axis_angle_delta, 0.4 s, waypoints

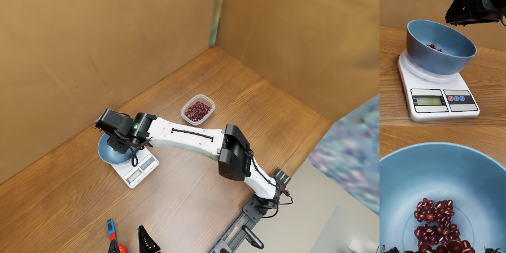R 523 31 159, 57 23 -79, 36 -93 -1, 39. L 232 177 181, 93 -36 -9, -31 -88 35, 89. Camera 152 25 766, 33 -33 -88, -68 -73 1

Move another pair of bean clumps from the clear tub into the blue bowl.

right position: 1.9 1.2 -5.1; rotation: -0.41 -0.03 -0.91 2.1; gripper: 3.6
left position: 0.0 0.0 0.0; rotation: 0.37 -0.80 -0.48 0.1
